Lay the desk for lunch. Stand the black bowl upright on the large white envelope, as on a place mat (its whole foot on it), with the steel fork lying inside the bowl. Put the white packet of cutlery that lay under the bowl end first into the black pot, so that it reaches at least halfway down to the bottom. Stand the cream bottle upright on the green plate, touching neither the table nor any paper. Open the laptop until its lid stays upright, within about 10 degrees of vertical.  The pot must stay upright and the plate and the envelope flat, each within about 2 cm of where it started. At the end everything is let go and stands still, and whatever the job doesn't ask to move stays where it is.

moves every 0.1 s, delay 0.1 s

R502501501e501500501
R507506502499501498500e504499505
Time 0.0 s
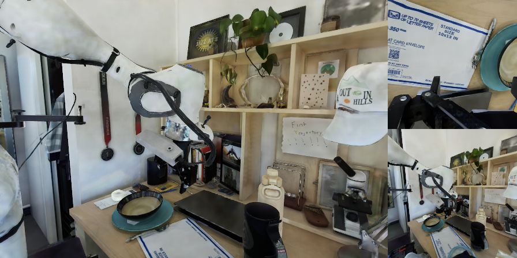C507 R478561388483595525425471559088e387457322

R514512505497502495500e509498510
R524520508496504492500e514496517
R532528512494505490500e520496524
R537534514493506487500e526496531
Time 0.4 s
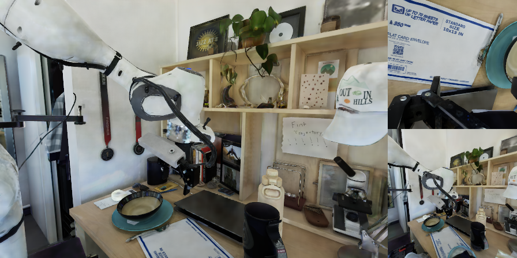C507 R483564390489596524425476561088e390456326

R541540517492506485500e531497537
R543543519492506484500e535499541
R542546522493505483500e538501544
R541547525495505482500e541504546
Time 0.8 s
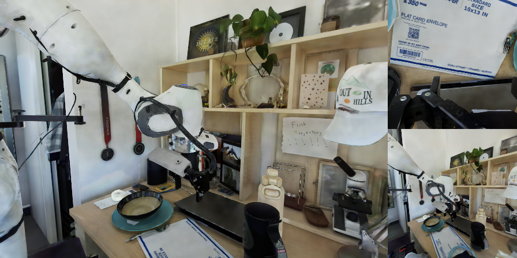C507 R494576397505598519426491566088e398456336

R536548529497503482500e542508546
R530547532499502483500e543512545
R523546535501501484500e543515544
R516544538504500485500e542518542
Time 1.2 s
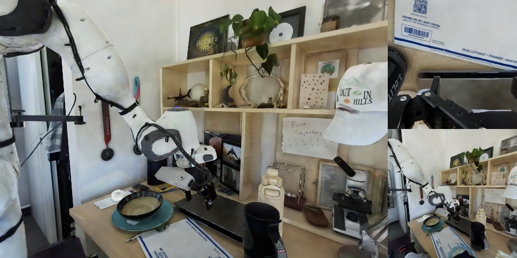C507 R502590407523596517427505568088e409458349

R509541539506500486500e540521540
R501538540508499487500e538522537
R495534539509498489500e535523534
R491529537510498491500e531523529
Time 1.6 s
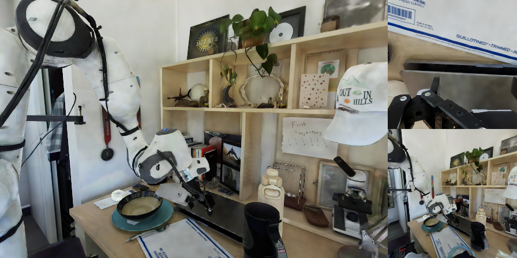C507 R503602418535590524427511567088e420464360

R489524532510498493500e527521524
R490518525509499495500e523518518
R492513518508499497500e518515513
R495507512506500498500e512510507
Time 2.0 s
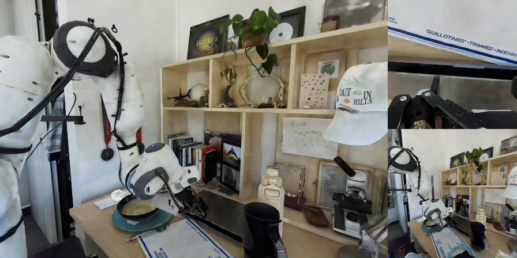C507 R498609427540586532426509566088e426469368

R499502507505500498500e507505503
R501498503503500499500
R502497502
R502496501
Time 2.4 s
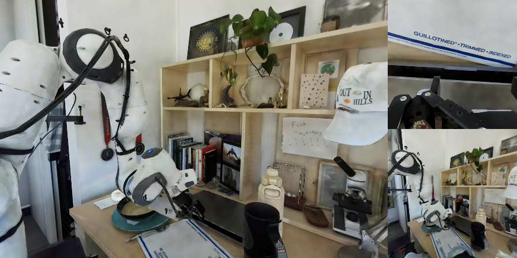C507 R497610429540585534426508566088e428471369

R503496500
R502496500
R501497500
R500498500
